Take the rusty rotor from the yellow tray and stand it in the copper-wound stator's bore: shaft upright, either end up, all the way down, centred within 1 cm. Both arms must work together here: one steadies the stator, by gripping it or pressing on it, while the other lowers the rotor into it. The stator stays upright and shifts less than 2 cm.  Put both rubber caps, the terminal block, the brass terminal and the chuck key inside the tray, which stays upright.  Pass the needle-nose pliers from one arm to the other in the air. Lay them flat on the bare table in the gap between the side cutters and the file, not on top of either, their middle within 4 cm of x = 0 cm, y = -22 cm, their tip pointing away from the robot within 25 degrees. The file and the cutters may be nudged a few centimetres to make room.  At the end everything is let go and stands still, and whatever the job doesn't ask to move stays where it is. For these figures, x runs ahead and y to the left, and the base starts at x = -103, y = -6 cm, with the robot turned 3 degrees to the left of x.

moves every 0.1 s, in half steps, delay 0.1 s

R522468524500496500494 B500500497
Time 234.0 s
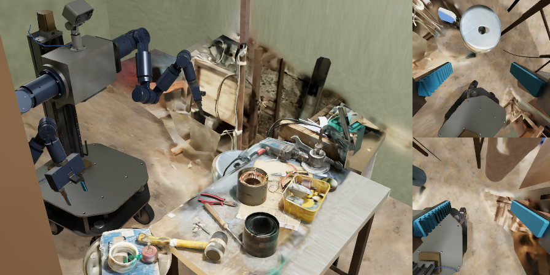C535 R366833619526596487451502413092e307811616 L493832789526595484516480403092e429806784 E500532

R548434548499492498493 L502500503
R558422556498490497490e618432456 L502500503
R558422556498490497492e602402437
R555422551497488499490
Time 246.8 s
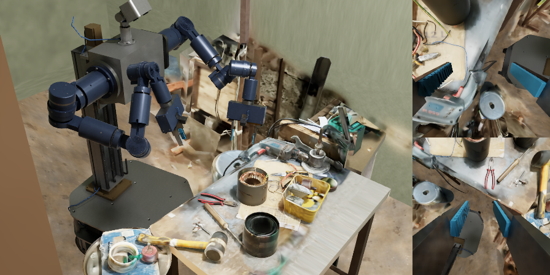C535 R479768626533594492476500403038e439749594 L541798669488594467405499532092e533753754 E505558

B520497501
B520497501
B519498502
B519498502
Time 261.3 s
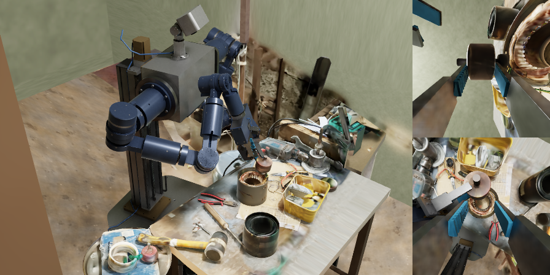C535 R545771614535594497480505402040e501748573 L555786619534512407488599509037e512804753 E505558

L490498502496502495490
L489500500498502494490
L491500499498502494490
L494500500497500497490e472496501
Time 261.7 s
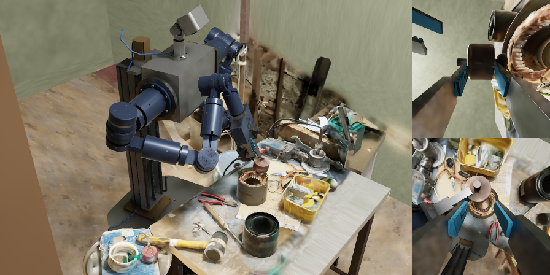C535 R545771614535594497480505402040e501748573 L553786619533509406491599507037e508803755 E505558

L494498500497500497490e470494500
L491498499497502497490
L494498500
L494500500498500496490
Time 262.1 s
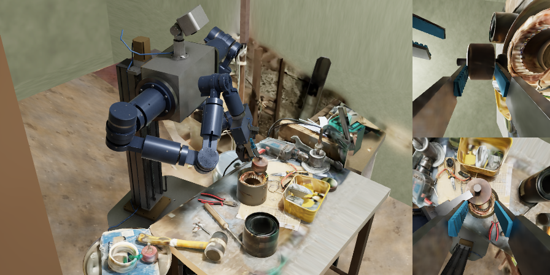C535 R545771614535594497480505402040e501748573 L552786619532506406493600505037e504802755 E505558

L496500500
L496500500497502499490
L496498500497502497490
L494498500e482496499
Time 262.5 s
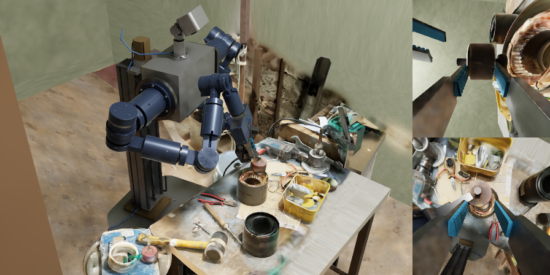C535 R545771614535594497480505402040e501748573 L551787619532504405496600503037e502802756 E505558

L494498500498500496490e482496499
L496498500
L496500500497502499490
L496500500497502497490
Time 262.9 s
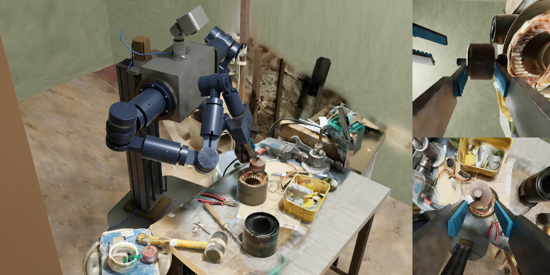C535 R545771614535594497480505402040e501748573 L550787619531503405498600502037e500801756 E505558

L496498500
hold
hold
hold
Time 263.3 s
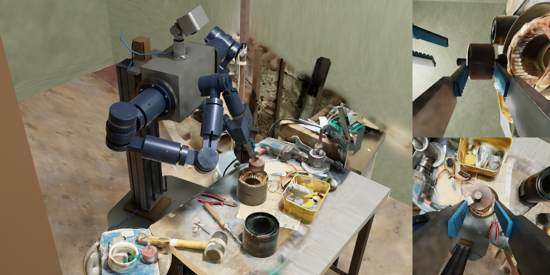C535 R545771614535594497480505402040e501748573 L549787619531502405499600501037e499801756 E505558

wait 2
R505506502502500499488
R510512502502500499488
R509514501
R509512501
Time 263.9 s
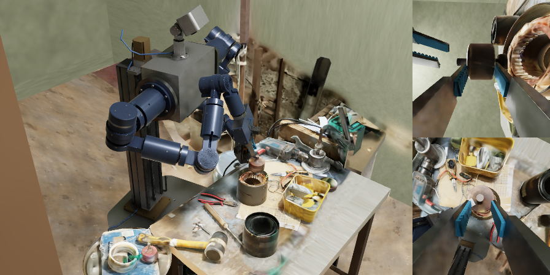C535 R547772615536593498480505402030e501748572 L549787619531502405499600501037e499801756 E505558

R509510501
R509510501
R506510500
R504508500
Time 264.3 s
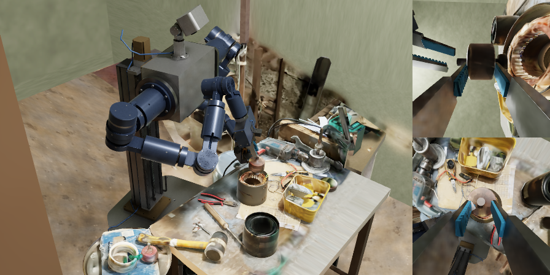C535 R549774615536593498480505402030e501749572 L549787619531502405499600501037e499801756 E505558

R504506500
R506506500e498512510
R504506500e496512512
R501506502
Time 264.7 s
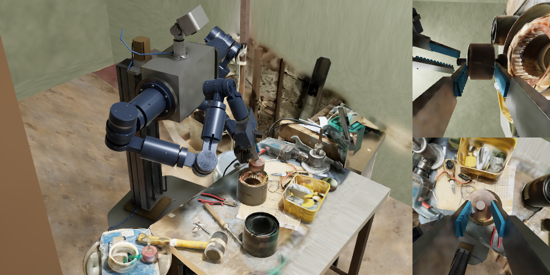C535 R550776615536593497480505402030e500751572 L549787619531502405499600501037e499801756 E505558

R502504499
R502504499
R503506501
R503506501
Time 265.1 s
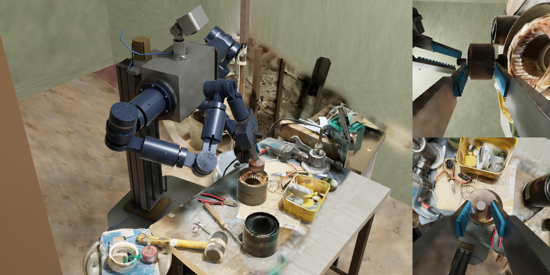C535 R550777615536593498479505402030e500752573 L549787619531502405499600501037e499801756 E505558

R502504499
R502504499
R502504499
R502504499
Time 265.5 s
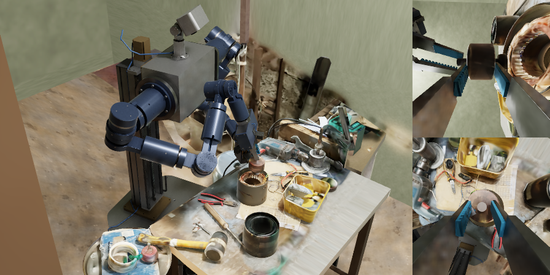C535 R551777615536593498480506402030e500752573 L549787619531502405499600501037e499801756 E505558

R502504499e497510508
R502506499e498512510
R500506500
R500504500
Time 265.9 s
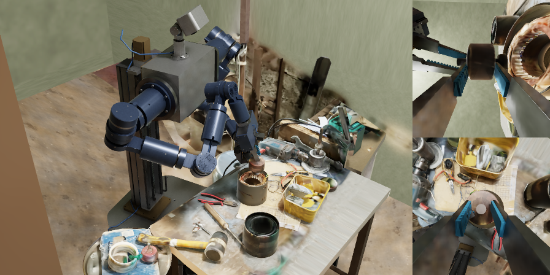C535 R551779615536593497480505402030e499754574 L549787619531502405499600501037e499801756 E505558

hold
R502502499500500500471
R502500499500500500471
R500500500500500500488
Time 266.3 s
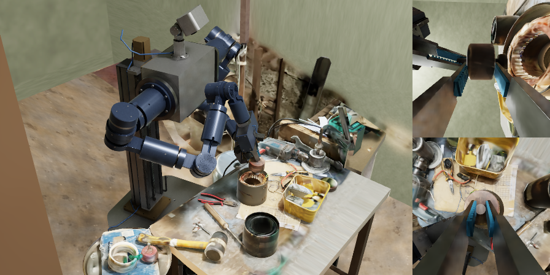C535 R551779615536593497479505402014e499754574 L549787619531502405499600501037e499801756 E505558

R500500500500500500487
R500500500500500500487
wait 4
L498506501
L500510500
L500510500500500500515
L500512500500500500515
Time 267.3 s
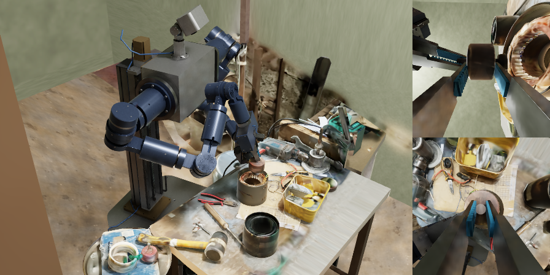C535 R551779614536593497480504402014e499754574 L549787619531500405499600500042e498801756 E505558

L501508502500500500509
L501504502
L496504512
L494502522
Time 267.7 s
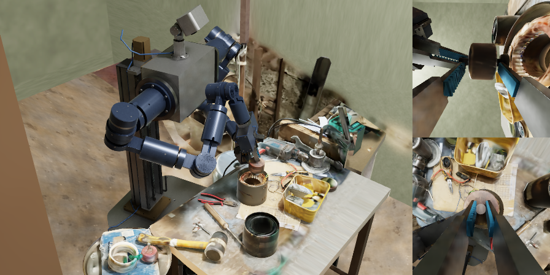C535 R551780614535594497479504402014e499754574 L549787619531499405499600499053e498801756 E505558

L493502525
L492504518
R497500499497500499490 L492516512507502501477
R496500500 L491526510514504503477
